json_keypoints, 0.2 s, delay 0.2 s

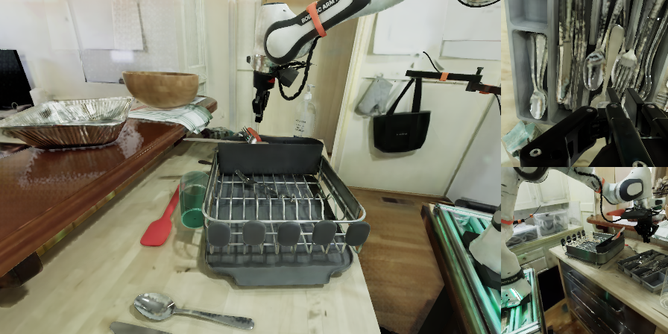R 707 -187 170, 13 -14 -98, -10 98 -15, 16. Camera 387 614 397, 36 -82 -44, -91 -41 3
{"arm": {"points": [691.6, -170.8, 288.1, 708.4, -204.9, 172.9, 704.8, -169.8, 167.5]}}

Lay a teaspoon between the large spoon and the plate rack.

{"arm": {"points": [715.2, -225.1, 258.1, 738.2, -256.9, 143.2, 734.4, -221.1, 138.3]}}
